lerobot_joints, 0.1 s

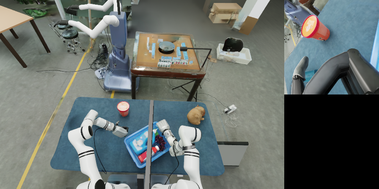R joints 89 -75 -24 -109 -19 70 -34, 453 -160 138, 7 4 -100, 92 39 8, 52, tips 1 86 132, -12 129 157, -15 76 85, -31 80 76, -49 80 72. L joints -79 -68 21 -52 144 73 30, 453 151 186, 73 -4 -69, -55 -64 -54, 91, tips 7 67 140, 20 150 142, 24 82 98, 35 81 74, 51 81 66. Camera -63 19 1266, 62 -1 -79, 1 -100 3
{"right_j1.pos": 88.9, "right_j2.pos": -74.7, "right_j3.pos": -23.6, "right_j4.pos": -109.0, "right_j5.pos": -18.9, "right_j6.pos": 69.6, "right_j7.pos": -33.8, "right_grip.pos": 51, "right_thumb_x.pos": 0.8, "right_thumb_y.pos": 85.8, "right_thumb_z.pos": 132.0, "right_index_x.pos": -11.8, "right_index_y.pos": 128.9, "right_index_z.pos": 156.6, "right_middle_x.pos": -14.7, "right_middle_y.pos": 76.4, "right_middle_z.pos": 85.4, "right_ring_x.pos": -30.8, "right_ring_y.pos": 80.3, "right_ring_z.pos": 75.9, "right_little_x.pos": -48.6, "right_little_y.pos": 80.2, "right_little_z.pos": 71.7, "left_j1.pos": -78.9, "left_j2.pos": -67.8, "left_j3.pos": 20.6, "left_j4.pos": -51.8, "left_j5.pos": 144.2, "left_j6.pos": 73.1, "left_j7.pos": 29.8, "left_grip.pos": 95, "left_thumb_x.pos": 7.1, "left_thumb_y.pos": 67.4, "left_thumb_z.pos": 140.2, "left_index_x.pos": 20.4, "left_index_y.pos": 150.1, "left_index_z.pos": 141.9, "left_middle_x.pos": 23.7, "left_middle_y.pos": 82.4, "left_middle_z.pos": 98.5, "left_ring_x.pos": 34.5, "left_ring_y.pos": 80.8, "left_ring_z.pos": 74.4, "left_little_x.pos": 50.9, "left_little_y.pos": 81.2, "left_little_z.pos": 66.1}

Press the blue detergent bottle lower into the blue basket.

{"right_j1.pos": 90.0, "right_j2.pos": -74.5, "right_j3.pos": -24.3, "right_j4.pos": -105.8, "right_j5.pos": -23.8, "right_j6.pos": 64.7, "right_j7.pos": -32.8, "right_grip.pos": 48, "right_thumb_x.pos": 0.8, "right_thumb_y.pos": 85.8, "right_thumb_z.pos": 132.1, "right_index_x.pos": -11.8, "right_index_y.pos": 128.9, "right_index_z.pos": 156.6, "right_middle_x.pos": -14.7, "right_middle_y.pos": 76.4, "right_middle_z.pos": 85.4, "right_ring_x.pos": -30.8, "right_ring_y.pos": 80.3, "right_ring_z.pos": 75.8, "right_little_x.pos": -48.6, "right_little_y.pos": 80.2, "right_little_z.pos": 71.7, "left_j1.pos": -78.9, "left_j2.pos": -67.8, "left_j3.pos": 20.6, "left_j4.pos": -51.8, "left_j5.pos": 144.2, "left_j6.pos": 73.1, "left_j7.pos": 29.8, "left_grip.pos": 100, "left_thumb_x.pos": 7.1, "left_thumb_y.pos": 68.0, "left_thumb_z.pos": 140.0, "left_index_x.pos": 20.4, "left_index_y.pos": 149.6, "left_index_z.pos": 142.0, "left_middle_x.pos": 23.7, "left_middle_y.pos": 82.4, "left_middle_z.pos": 98.5, "left_ring_x.pos": 34.5, "left_ring_y.pos": 80.8, "left_ring_z.pos": 74.4, "left_little_x.pos": 50.9, "left_little_y.pos": 81.2, "left_little_z.pos": 66.1}
